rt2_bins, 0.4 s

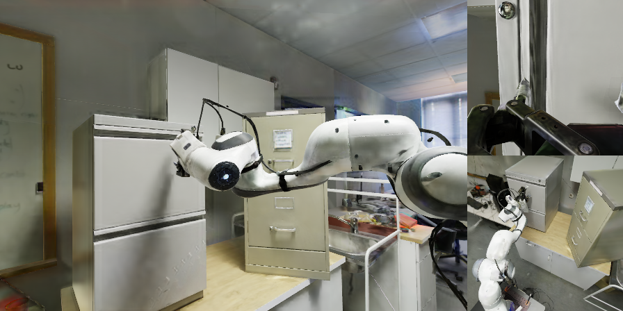R 788 212 584, 97 -7 22, 22 4 -97, 88. Camera 36 510 545, 82 -58 2, -58 -82 -2

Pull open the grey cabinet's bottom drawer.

0 127 128 81 128 128 128 0
